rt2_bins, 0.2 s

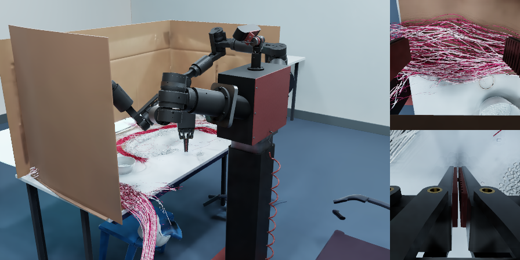R 375 -102 32, 1 0 -100, -70 -71 -1, 2. L 372 477 193, -1 3 -100, 100 2 -1, 86. Camera -817 1438 848, 56 -76 -34, -81 -59 0

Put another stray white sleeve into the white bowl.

0 128 128 127 128 127 128 255 128 128 128 128 128 128 0
